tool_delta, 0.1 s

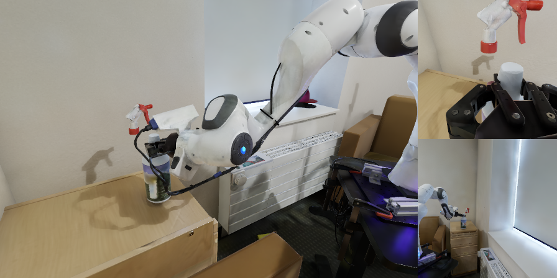R -178 284 625, -72 25 64, 66 -1 75, 34. Camera 486, 0 39 92, 100 0 0

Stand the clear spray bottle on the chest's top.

R496501501500499501466
